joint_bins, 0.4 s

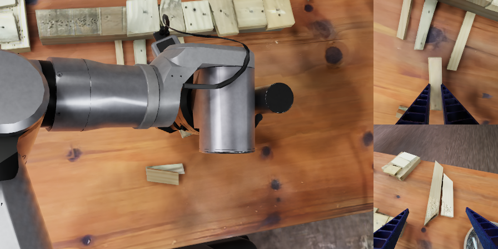R joints -22 -39 -9 -104 -46 68 -97, 533 -321 189, 76 21 -61, 27 -96 1, 103. L joints -82 32 -89 -103 63 76 -23, 318 23 44, 20 5 -98, 28 -96 0, 20. Camera 186 162 844, 12 -18 -98, -15 -97 16

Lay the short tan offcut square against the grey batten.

128 128 128 128 128 128 128 255 133 132 129 141 125 117 174 0
